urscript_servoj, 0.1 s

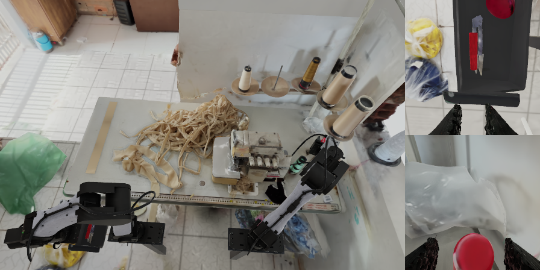R joints -43 134 63 55 -21 -5, 452 -566 42, 90 -35 -28, -36 -93 -1, 53. L joints 105 77 47 -56 11 104, -22 445 76, 18 9 -98, -1 -100 -10, 21. Camera -136 -28 1000, 52 3 -86, 7 -100 1
servoj([-0.7461, 2.3367, 1.0930, 0.9516, -0.3717, -0.0879]) # right
rq_move(112) # right
servoj([1.8254, 1.3458, 0.8145, -0.9850, 0.1988, 1.8227]) # left
rq_move(199) # left

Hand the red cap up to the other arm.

rq_move(219) # right
rq_move(197) # left
